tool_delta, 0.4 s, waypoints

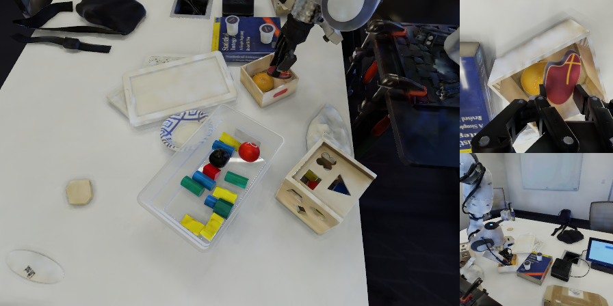R 134 569 576, -27 96 -10, 1 -10 -99, 40. Camera 647, -1 89 45, 100 1 0

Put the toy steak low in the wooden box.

R508496534501498497460
